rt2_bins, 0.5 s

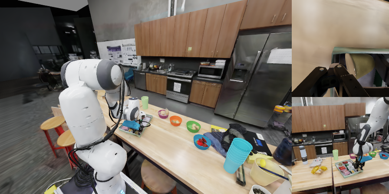R 368 105 29, -3 0 -100, -13 99 1, 50. Camera -127 -335 701, 75 49 -44, 52 -85 -5

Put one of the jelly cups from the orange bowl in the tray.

0 128 128 128 127 128 128 113
